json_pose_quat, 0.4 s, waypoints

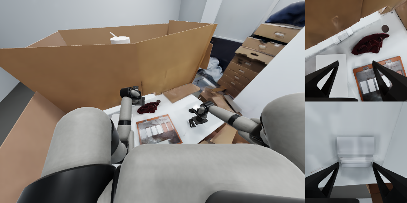R 430 -306 17, 0 0 -100, 36 -93 0, 89. L 538 191 179, 48 1 -87, 0 -100 -1, 89. Base. Camera 65 60 693, 69 1 -72, 0 -100 -1
{"right": {"position": [0.430, -0.306, 0.017], "rotation": [0.001, -0.983, -0.185, 0.000], "gripper": 0.089}, "left": {"position": [0.538, 0.191, 0.179], "rotation": [0.003, -0.968, 0.000, -0.250], "gripper": 0.089}, "base": [0.000, 0.000, 0.000]}

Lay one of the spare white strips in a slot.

{"right": {"gripper": 0.069}, "left": {"rotation": [0.003, -0.968, 0.000, -0.251]}}
